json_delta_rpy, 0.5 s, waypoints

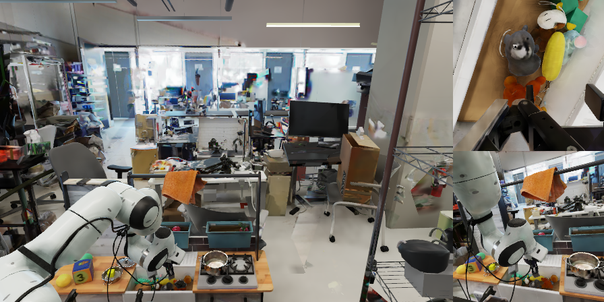R 630 -155 132, 35 6 -93, 83 44 34, 60. Camera -423 -478 1099, 96 2 -28, 3 -100 0

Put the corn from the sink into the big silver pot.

{"arm": {"position": {"x": 23.6, "y": 5.0, "z": -51.0}, "rotation": {"roll": 0.5, "pitch": -9.1, "yaw": 16.0}}}
